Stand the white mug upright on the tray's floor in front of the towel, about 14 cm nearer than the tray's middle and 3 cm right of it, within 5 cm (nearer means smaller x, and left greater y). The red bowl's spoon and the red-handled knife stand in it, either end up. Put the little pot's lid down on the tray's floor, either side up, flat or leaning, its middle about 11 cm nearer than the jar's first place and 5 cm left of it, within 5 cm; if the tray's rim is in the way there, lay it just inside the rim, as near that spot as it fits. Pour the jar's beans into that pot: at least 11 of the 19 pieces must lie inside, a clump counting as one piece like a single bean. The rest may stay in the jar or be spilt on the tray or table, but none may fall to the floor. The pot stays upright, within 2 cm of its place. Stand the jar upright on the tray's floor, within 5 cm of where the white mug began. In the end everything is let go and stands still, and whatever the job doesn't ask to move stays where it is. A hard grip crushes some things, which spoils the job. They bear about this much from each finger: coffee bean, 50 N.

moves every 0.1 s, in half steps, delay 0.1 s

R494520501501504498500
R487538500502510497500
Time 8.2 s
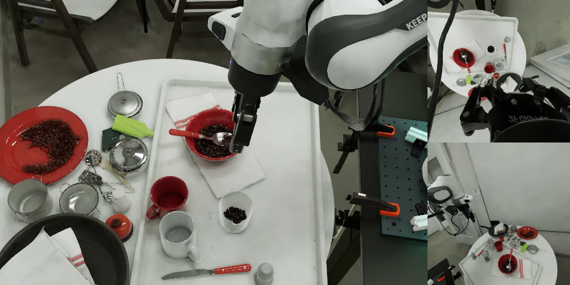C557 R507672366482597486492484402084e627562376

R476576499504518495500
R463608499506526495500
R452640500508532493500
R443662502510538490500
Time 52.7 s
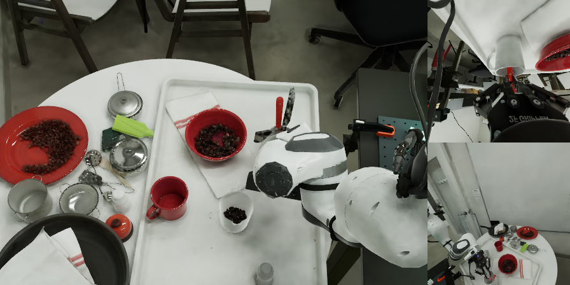C557 R543753422519565574403499525013e579629312

hold
hold
hold
hold
R497500500500498500514
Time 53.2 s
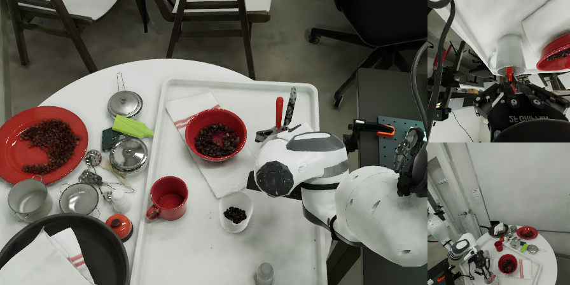C557 R543753422519565573403500526013e580629312

R497500500500498500512
R497498500500498500512
R496498499
R489484489497490500500
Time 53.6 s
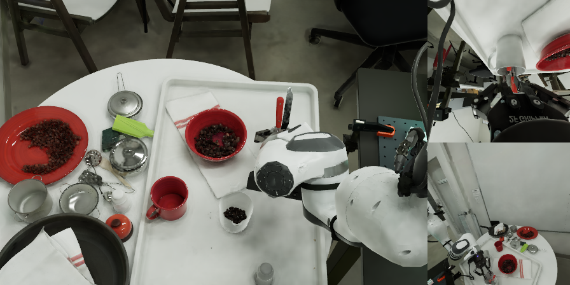C557 R543753421519565574403500525025e580628312

R484470478494484501500
R450452464484460501500
R420442453476440502500
R381452461466420499500
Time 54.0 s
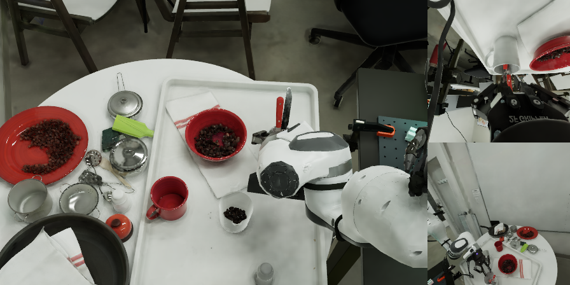C557 R538749419511567573401499515025e581625312

R356466470459408494500
R336490489456404489500
R323504507454402484500
R309514514456402481506
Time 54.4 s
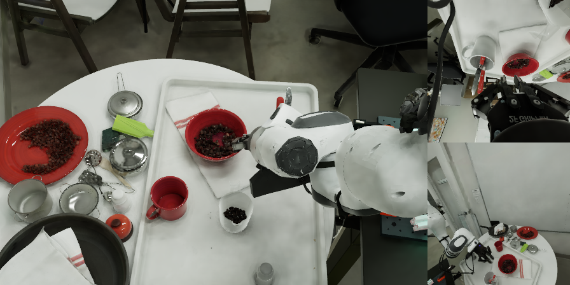C557 R519745414482578560405503468025e574612325

R297514514458402480506
R303512509463408479505
R338502506474428488500e475468744
R356508503479434484500e496494727
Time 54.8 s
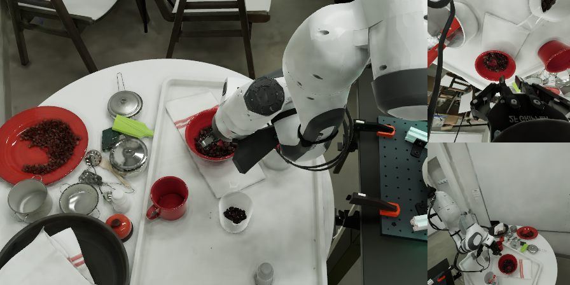C557 R495748416472591531429502429031e560603363

R382506502487444487500
R380520495488438480500
R396516500491448485500
R374522509490436480500
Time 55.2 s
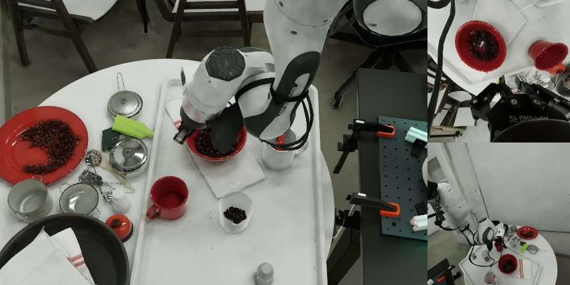C557 R478747416472595516454501411031e561601391

R398528514491452485500
R372542515490438480500
R357552515491432475500
R372554512492442478500
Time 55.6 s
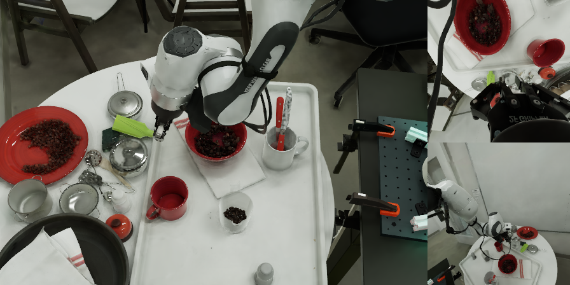C557 R465746417480598507483503402031e562608407

R369560512493444479500
R379570513495448481500
R405566512494458485500
R423570511494470488500
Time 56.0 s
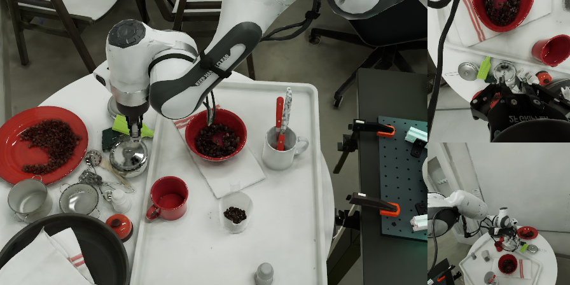C557 R449748417492600501515503401031e557625411

R443572512497476490500
R462562513498486493500
R473550512497494498500
R483538512
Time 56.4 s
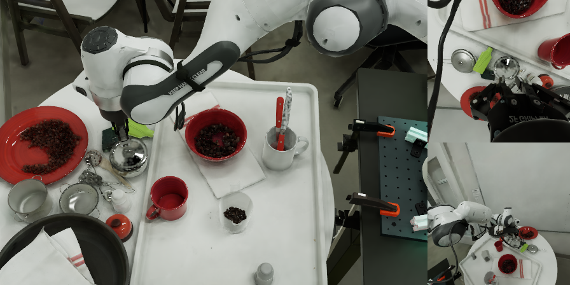C557 R442754417497600500529501404031e553640406

R490528513
R495524514
R497522510
R495520509
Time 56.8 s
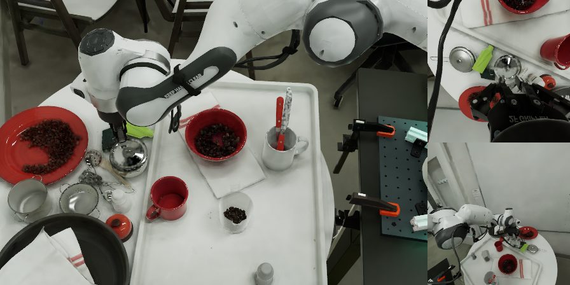C557 R441756418498600500530500405031e552644405

R493512509
R492502507
R492494504
R496492502
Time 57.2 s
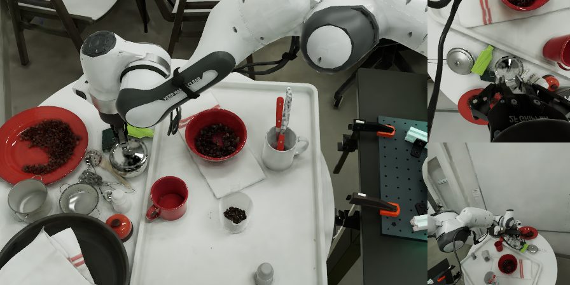C557 R441759419497600498529499404031e552648405

R498492499
R501496498
R504498498
R504500501
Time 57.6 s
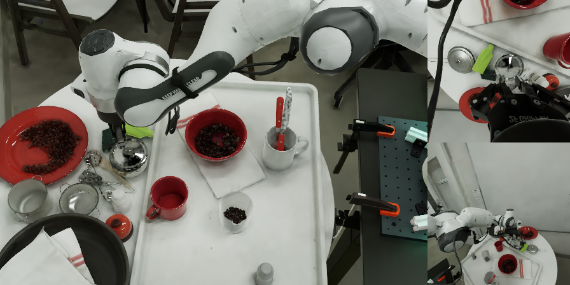C557 R440758418497600499528499404031e552648405

R504500501
R504500501
R504500501
R504500501
R504500501
R504498501
R504498501
R503498502
R503496502
R502496504
R502496504
R500496503
hold
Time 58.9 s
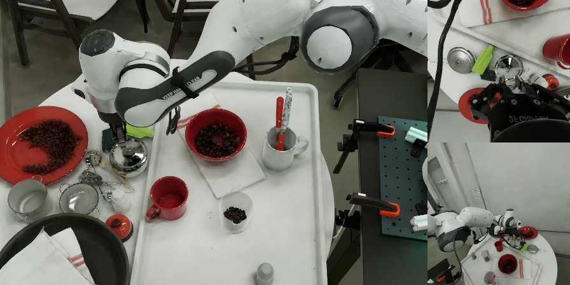C557 R441758419497600499529499404031e552648405

hold
hold
hold
hold
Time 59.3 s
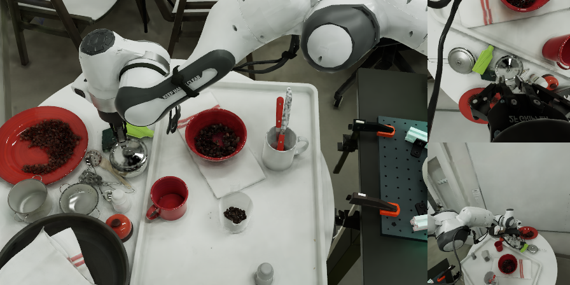C557 R441758419497600499529499404031e552647405

hold
R497502500500512500500
R497502500500522500500
R500516500502534501500
R504530498502540501500
R506546495502532501500
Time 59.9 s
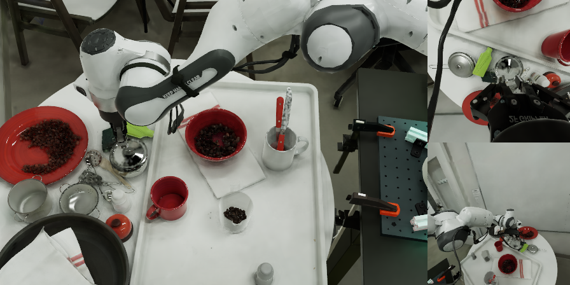C557 R441759419498600498519499402031e552647405

R506556492502520501500
R502552491502510501500
R497548490502506504500
R493540492
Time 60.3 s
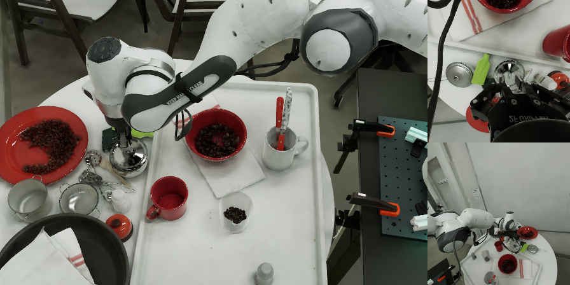C557 R444764419499600499509499400031e552649405

R491534493
R491524493
R489518494
R488514493
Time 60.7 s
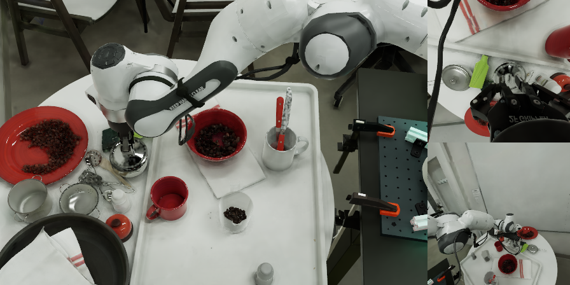C557 R445768419498600499509499400031e552651405

R486512495
R486512495
R486512495
R488512496
R490510500
R493506502
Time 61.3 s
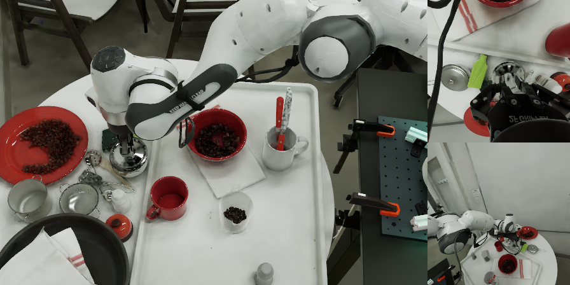C557 R444769418497600499508499400031e552651404

R495502504
R496498505
R498498503
hold
